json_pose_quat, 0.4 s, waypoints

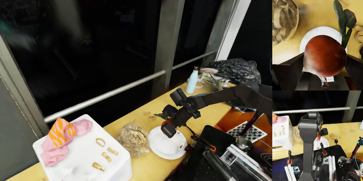R 439 -113 143, 36 1 -93, 5 -100 1, 72. Camera 230 356 698, 58 -59 -56, -70 -72 3
{"arm": {"position": [0.439, -0.113, 0.143], "rotation": [0.001, 0.983, 0.024, 0.184], "gripper": 0.072}}

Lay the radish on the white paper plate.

{"arm": {"position": [0.438, -0.140, 0.055], "rotation": [0.006, 0.985, 0.003, 0.172], "gripper": 0.069}}
